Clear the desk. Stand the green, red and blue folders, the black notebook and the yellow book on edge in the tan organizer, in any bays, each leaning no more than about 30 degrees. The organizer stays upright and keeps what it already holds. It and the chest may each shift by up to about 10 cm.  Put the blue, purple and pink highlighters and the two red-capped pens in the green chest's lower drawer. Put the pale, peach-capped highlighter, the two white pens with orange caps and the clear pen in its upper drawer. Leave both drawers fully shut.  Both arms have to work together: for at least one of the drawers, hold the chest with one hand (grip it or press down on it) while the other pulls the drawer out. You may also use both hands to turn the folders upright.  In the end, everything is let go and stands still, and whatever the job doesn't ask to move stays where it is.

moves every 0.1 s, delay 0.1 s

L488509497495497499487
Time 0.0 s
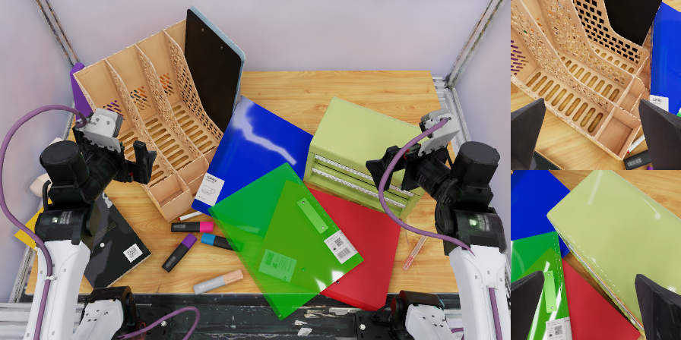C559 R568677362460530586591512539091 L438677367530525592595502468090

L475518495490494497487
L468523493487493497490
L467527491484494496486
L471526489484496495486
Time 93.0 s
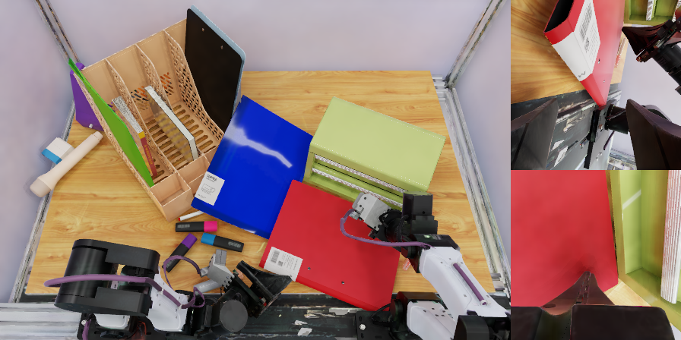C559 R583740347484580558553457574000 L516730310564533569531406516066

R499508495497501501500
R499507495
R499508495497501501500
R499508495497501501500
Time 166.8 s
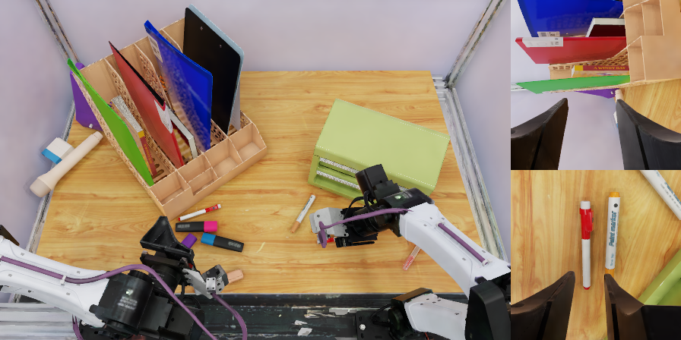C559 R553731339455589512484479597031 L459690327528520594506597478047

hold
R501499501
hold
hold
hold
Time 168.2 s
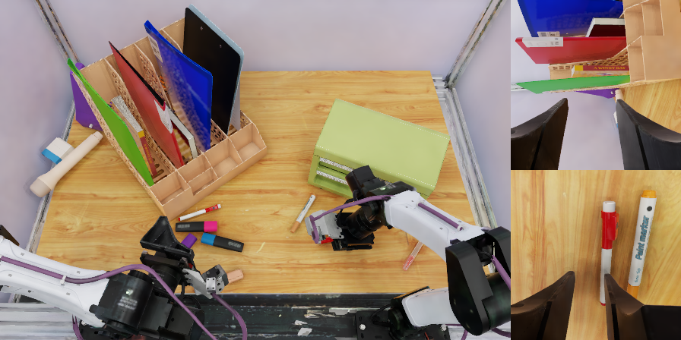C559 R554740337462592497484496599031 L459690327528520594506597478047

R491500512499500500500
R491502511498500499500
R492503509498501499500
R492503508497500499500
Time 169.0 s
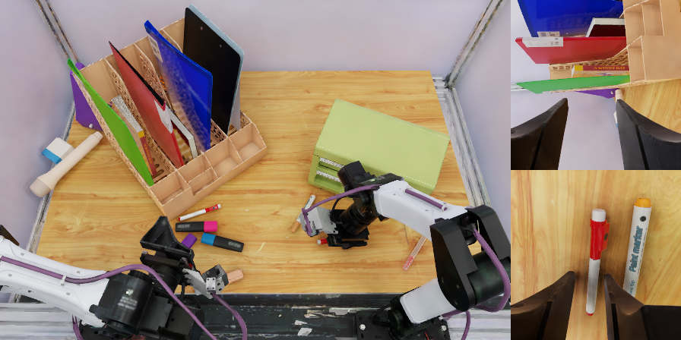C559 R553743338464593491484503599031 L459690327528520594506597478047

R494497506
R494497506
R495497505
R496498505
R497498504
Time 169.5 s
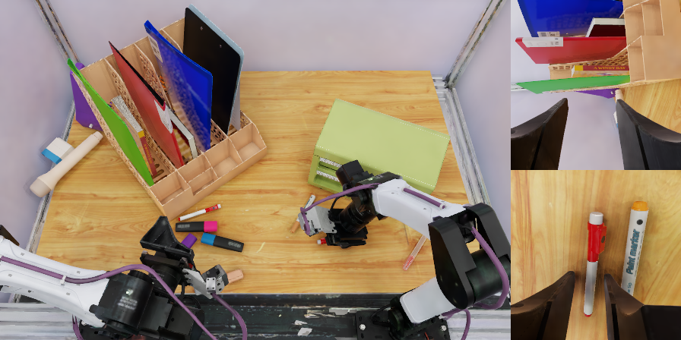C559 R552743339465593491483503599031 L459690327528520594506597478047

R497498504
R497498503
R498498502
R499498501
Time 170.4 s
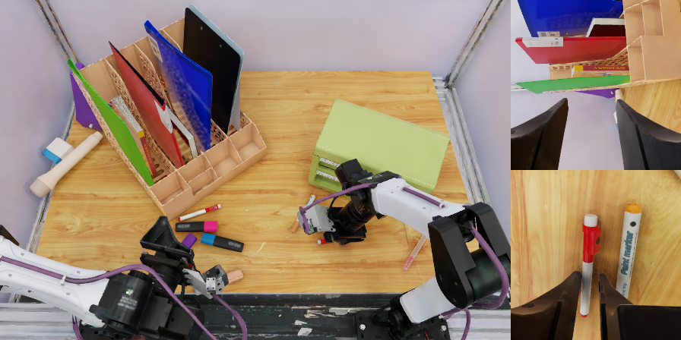C559 R551742340464593492484502599015 L459690327528520594506597478047

R500501499500500500492
R501501499500500500492 L514504504500502501500
R501501499500500500492 L528509509500503501500
L540513512501504501500
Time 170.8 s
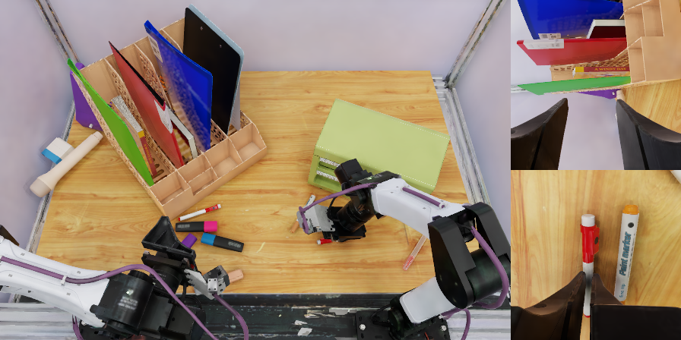C559 R551742340464593492484502599009 L460691327527520594504598479047

L550511513500506499505
R501501498 L559509512501508499505
R501501498 L561510513501509499500
R503492499504500502492 L560509513501509496500
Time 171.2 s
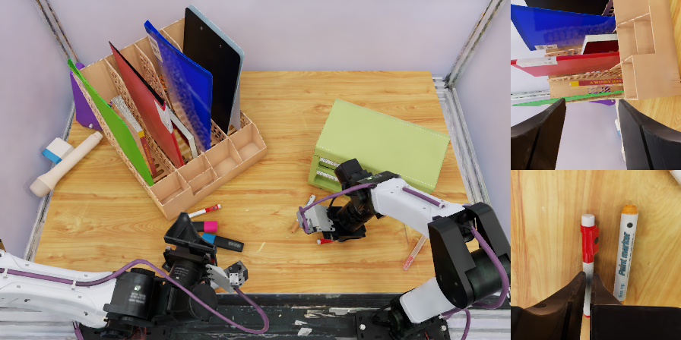C559 R551742340464593493484502599009 L469697332527520594499598479051

R504483499509500504492 L558506513500510493500
R506475500513500506492 L556503513500509491500
R508470500514501506492 L554503513501509491500
R511471502512502505492 L555502514501509491500
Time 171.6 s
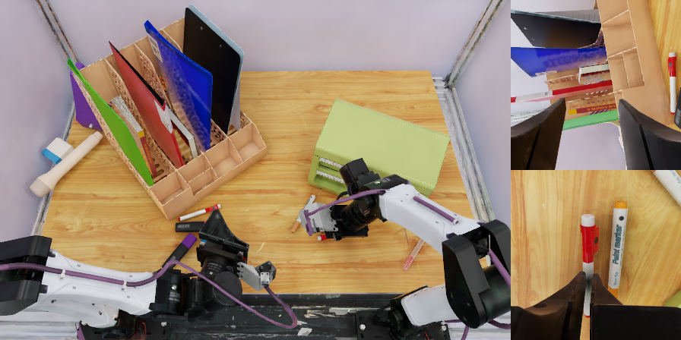C559 R551736341460592502484491598009 L483704336530522593492598479051

R512473500508502504492 L557498514501509489500
R516473501504504502493 L558494515501508488500
R517469505503506502492 L558494514501508488500
R517463510503507503492 L556496514502508489500
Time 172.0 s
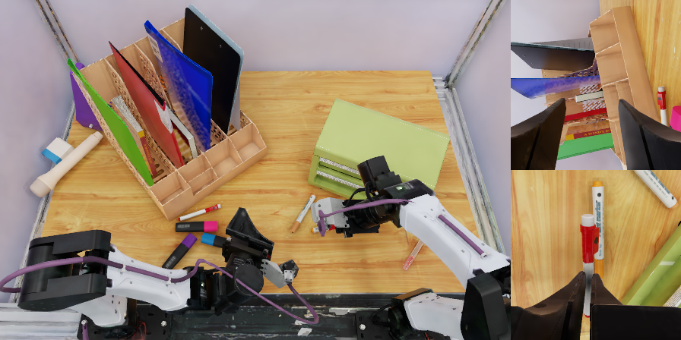C559 R554728343457589514489480597009 L495708339534523591490597480051

R515456513504507505492 L555498515502508490500
R514454510503506506492 L554499516502508491500
R512454506502505507492 L553498516502508492500
R510453502502504509492 L554498515502508492500
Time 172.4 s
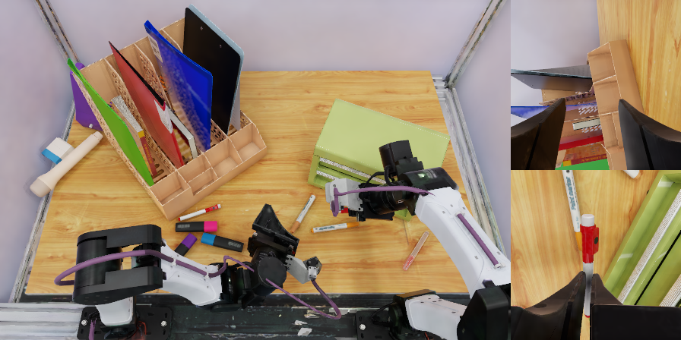C559 R561715349457587523501475597009 L511713344539522590490598481051

R507452498502503511493 L553499515502508492500
R505451495503502513492 L553500515502508493500
R503450494503502514493 L552501516502507494500
R502450493503501515493 L551501516502507494500
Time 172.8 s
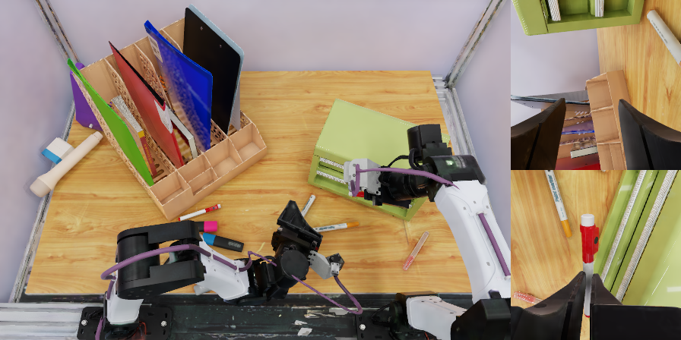C559 R565702351451582529510472595009 L525717348543521588490598482051

R501450493503501516493 L551500516502507494500
R502455496503501515493 L550502516502508494500
R503461500502501513493 L550502516502508495500
R503468503501502511493 L550502516502508495500
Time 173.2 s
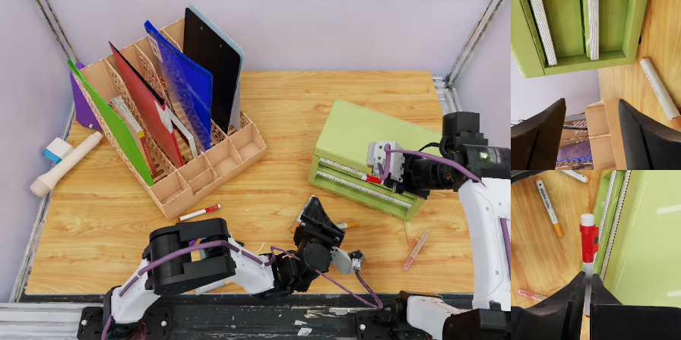C559 R568687351444574537519469593009 L538721352547520586490598483051

R506476510500503508493 L550503516502508495500
R509482516500504506493 L550504516502507496500
R511486520500505503493 L549506516502507498500
R515494528499507500493 L534503512501506499500
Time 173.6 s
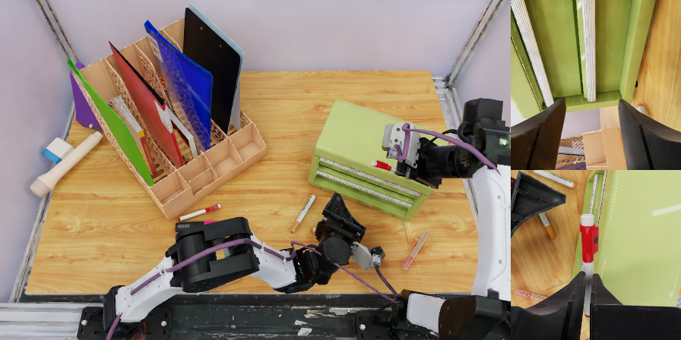C559 R572680355442571540525469592009 L552725357551518584492598485051

R518500532499509497493 L520499507501505499500
R522504536499511494493 L509495504501504499500
R520503529500510494493 L507492504501503497500
R519502527501509494493 L507492504501503497500
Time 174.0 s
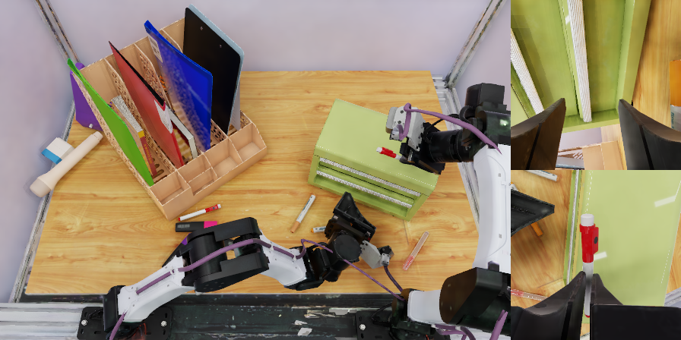C559 R575681362445573541530471591009 L557727358552519583489598485051

R518500525502508494493 L507492504501503496500
R517499525502508494493 L506492504501502496500
R516500524502507494493 L505493503501502496500
R514500520502506495493 L503494502501501497500
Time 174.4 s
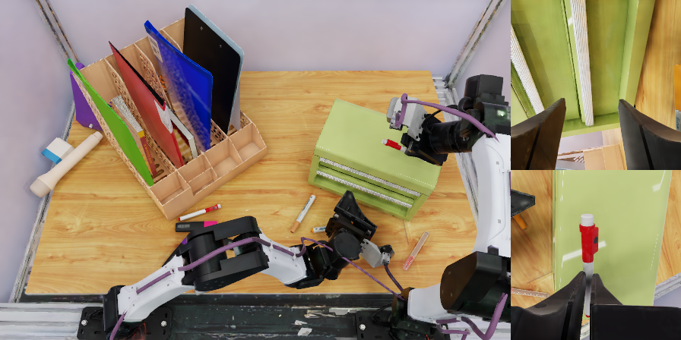C559 R580683368452576544536471589009 L558726359554518582489598485051

R512498518502505495493 L502497500
R510498516502504496493 L501498499
R509497516502504496493
R508498516502504496493
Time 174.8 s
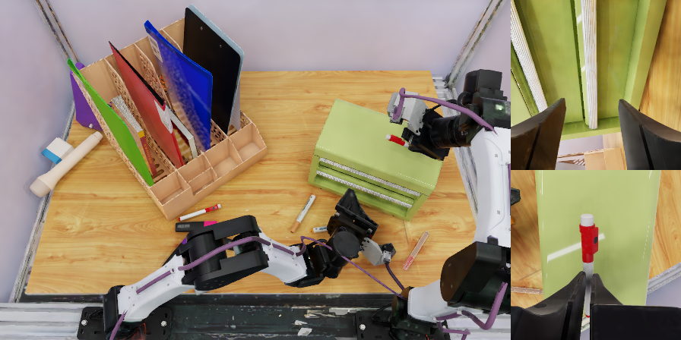C559 R583684372457578545538471588009 L559725360555516582492599486051

R508498515502503496493
R506497513502502497492
R505496511503502498492
R503495509503501498492
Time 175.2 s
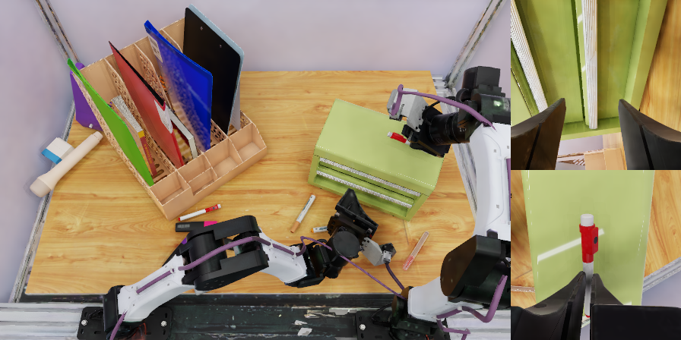C559 R584685374459579545540470587009 L559725360555516582492599486051

R503495508503501498492
R502495507503501498492
R502495507502501498492
R502496506
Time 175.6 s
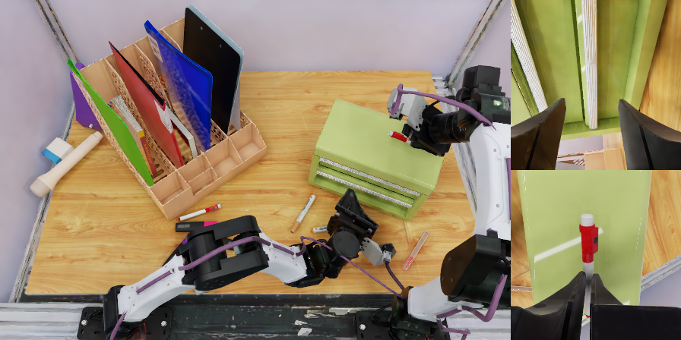C559 R585685374460579546540470587009 L559725360555516582492599486051

R501497505
R501500502
hold
hold
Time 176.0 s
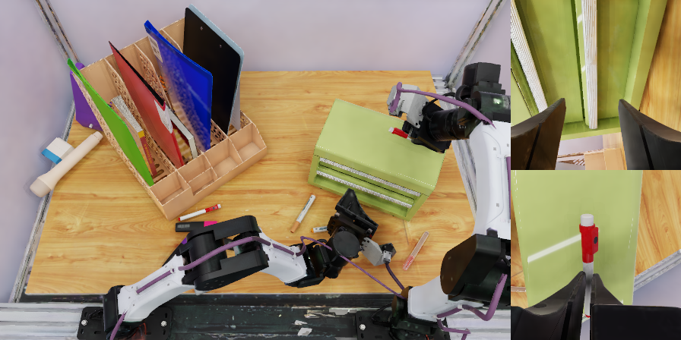C559 R585683376462579548540468586009 L559725360555516582492599486051

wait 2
R499510500 L504502510
R499520500 L507503518
R499521500 L507503517
R499522497 L504505521
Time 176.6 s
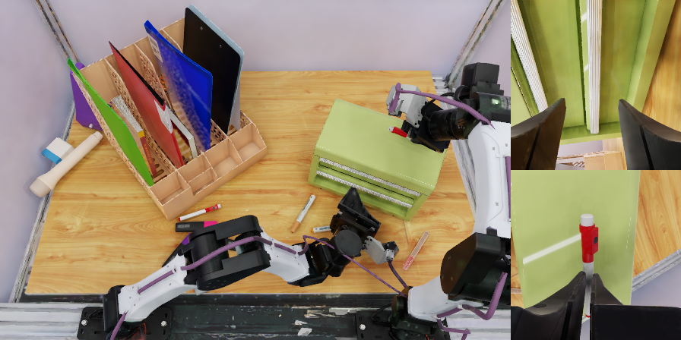C559 R585685377462579548540467586009 L561724361555515582494599487051

R499514497 L503506520499500503500
R499512497 L505505519
R499510494 L503505513499501503500
R499508494 L502505511499501503500
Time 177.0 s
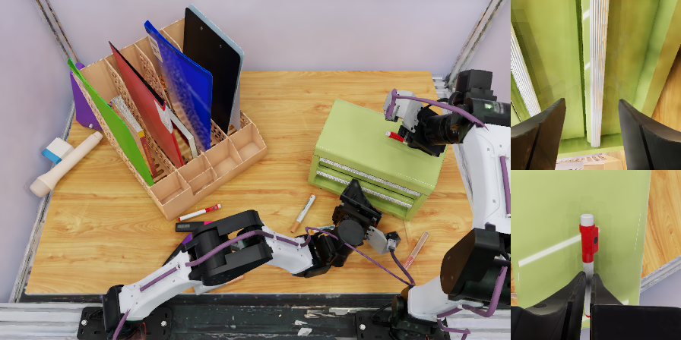C559 R585690378462579548540468586009 L563725366555514582494599486051

R499508493 L502505510499501503500
R498510493 L504503511
R498509492 L502503511
R498512492 L500504509
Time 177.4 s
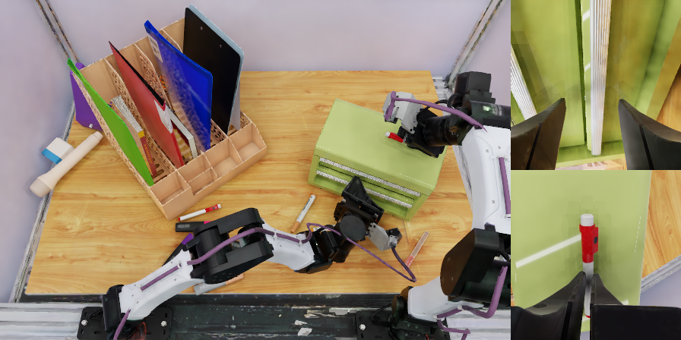C559 R585690378462579549540467585009 L564725369555515582494599486051

R498515492 L498505506
R498517492 L499505504
R498516492 L499505504
R498515492497500501492 L499505504
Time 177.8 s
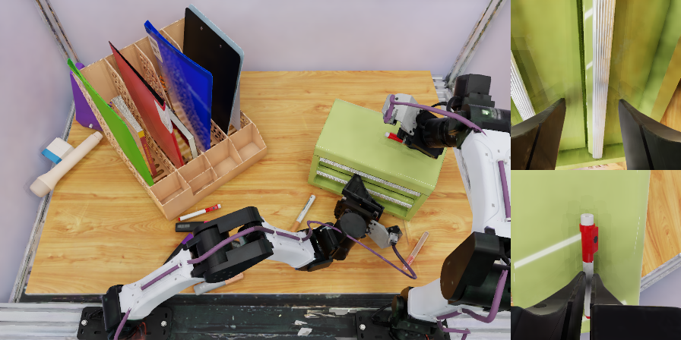C559 R585691378462578550540465585009 L564725370555515582494599486051

R499514491496500501492 L499505503
R499514491496500501492 L499504503
R498514491496500501492 L499503503
R498513491496500501492 L499502503
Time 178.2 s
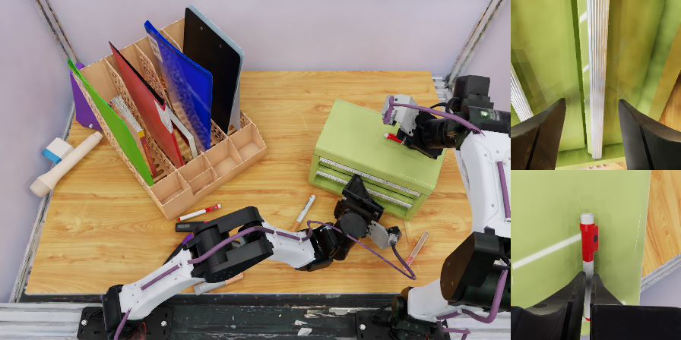C559 R585692378462577551540464584009 L564725369555516582492599486051

R499510490496500502492 L499502503
R499506492496500501492 L499501503
R499506493496500501492 L499501503
R499505493496500501492 L499501503
